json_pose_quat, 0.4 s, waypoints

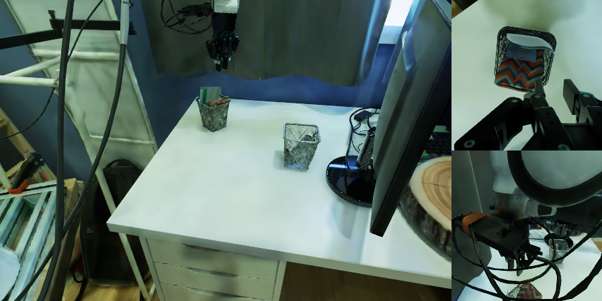R 556 525 220, -6 3 -100, 85 53 -4, 28. Camera 334 -312 485, 22 79 -57, 96 -27 -2
{"arm": {"position": [0.556, 0.525, 0.220], "rotation": [0.033, -0.484, -0.874, 0.002], "gripper": 0.028}}

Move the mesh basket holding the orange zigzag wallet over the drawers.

{"arm": {"position": [0.567, 0.544, 0.178], "rotation": [0.045, -0.552, -0.832, 0.007]}}
